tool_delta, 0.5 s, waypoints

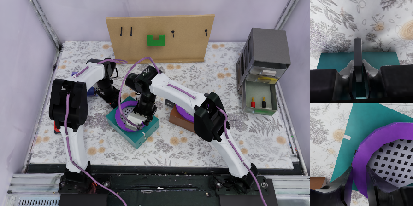R -58 872 416, -22 90 -39, -92 -6 38, 21. L -194 932 513, 2 100 -7, 68 4 73, 10. Camera 972, -1 87 50, 100 2 0

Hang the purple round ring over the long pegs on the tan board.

R506489501505500501479 L513503499499502500490
